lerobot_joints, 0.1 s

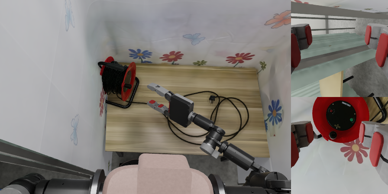R joints -89 86 -146 81 -1 -12 -59, 513 22 275, 54 75 -39, -58 -1 -82, 94. L joints -18 -73 120 -44 150 91 -85, 21 418 168, 84 -6 -54, -54 1 -84, 106. Camera 33 43 1531, 35 0 -94, 4 -100 1
{"right_j1.pos": -88.7, "right_j2.pos": 86.1, "right_j3.pos": -145.5, "right_j4.pos": 81.2, "right_j5.pos": -1.4, "right_j6.pos": -11.9, "right_j7.pos": -59.0, "right_grip.pos": 89, "left_j1.pos": -18.4, "left_j2.pos": -72.9, "left_j3.pos": 119.7, "left_j4.pos": -43.8, "left_j5.pos": 150.4, "left_j6.pos": 90.9, "left_j7.pos": -84.9, "left_grip.pos": 100}

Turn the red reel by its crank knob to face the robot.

{"right_j1.pos": -86.3, "right_j2.pos": 95.0, "right_j3.pos": -144.1, "right_j4.pos": 75.3, "right_j5.pos": 1.2, "right_j6.pos": -15.0, "right_j7.pos": -56.3, "right_grip.pos": 89, "left_j1.pos": -19.7, "left_j2.pos": -75.6, "left_j3.pos": 119.7, "left_j4.pos": -38.8, "left_j5.pos": 151.2, "left_j6.pos": 92.1, "left_j7.pos": -85.5, "left_grip.pos": 100}
